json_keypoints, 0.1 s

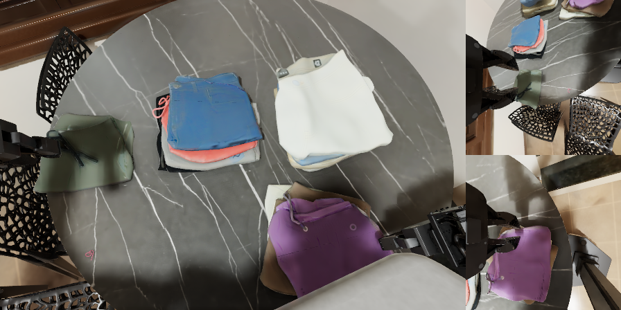R 235 -314 105, 12 12 -99, -19 98 9, 20. L 455 404 291, 26 -8 -96, -11 99 -11, 46. Camera 164 62 844, 41 -5 -91, -12 -99 0
{"right": {"points": [220.7, -327.5, 223.0, 238.9, -333.3, 102.8, 231.2, -293.9, 106.5]}, "left": {"points": [424.0, 413.2, 406.1, 451.4, 436.7, 287.0, 459.0, 371.4, 294.2]}}

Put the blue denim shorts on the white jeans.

{"right": {"points": [222.4, -327.0, 230.9, 243.3, -345.2, 109.5, 230.8, -280.6, 115.6]}, "left": {"points": [424.0, 413.2, 406.1, 451.5, 436.5, 287.0, 459.0, 371.6, 294.2]}}
